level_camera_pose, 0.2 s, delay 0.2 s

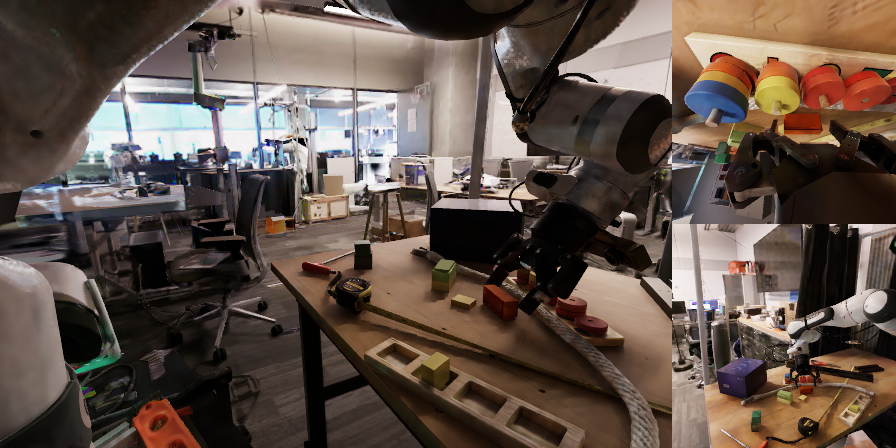R 260 237 493, -60 80 -5, 6 -1 -100, 84. Camera 258, -1 21 98, 100 3 0
R565559373440580495506499400084

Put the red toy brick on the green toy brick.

R564560373441581496506500400044
